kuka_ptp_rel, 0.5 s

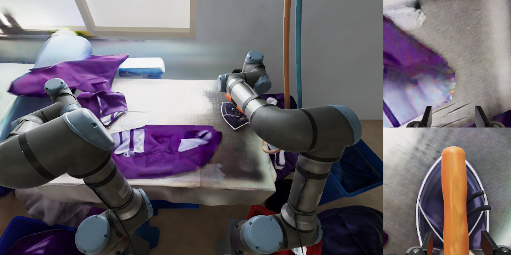R joints -81 -119 -85 -66 90 -22, 675 -322 127, 1 0 -100, 50 -86 0, 60. L joints -53 -102 -110 -58 90 231, 494 493 114, -1 0 -100, 25 97 0, 55. Camera -82 -28 992, 56 -2 -83, -1 -100 2

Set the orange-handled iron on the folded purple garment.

R: PTP_REL {A1 0.19, A2 -0.20, A3 -0.25, A4 0.42, A5 -0.40, A6 0.22}
R: GRIP(20.6)
L: PTP_REL {A1 0.00, A2 0.01, A3 0.00, A4 0.00, A5 0.00, A6 0.06}
L: GRIP(55.2)
